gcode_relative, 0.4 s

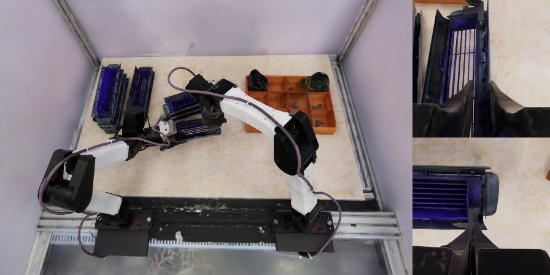R 307 -2 133, 35 9 -93, 20 -98 -2, 0. L 275 104 104, 22 -93 -30, -97 -19 -15, 18. Camera -184 -40 956, 48 6 -88, 3 -100 -6

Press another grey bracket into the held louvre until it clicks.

T1 G91 G1 X-0.5 Y2.5 Z-24.4 A-1.9 B2.8 C0.3 S0.0
T2 G91 G1 X0.0 Y0.0 Z0.0 A0.0 B0.0 C0.0 S0.0
